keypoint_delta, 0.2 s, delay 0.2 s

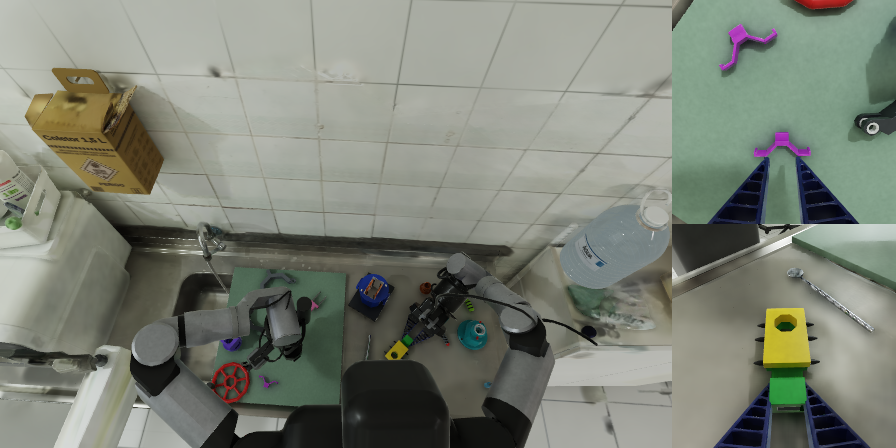R 203 1157 226, -62 50 -61, -71 -1 71, 26. L -164 1105 197, -14 98 -11, -66 -1 75, 24. Camera 1170, -1 88 48, 100 1 0

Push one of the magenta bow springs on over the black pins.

R500500500482500519518500481 L499504499504500496498499503
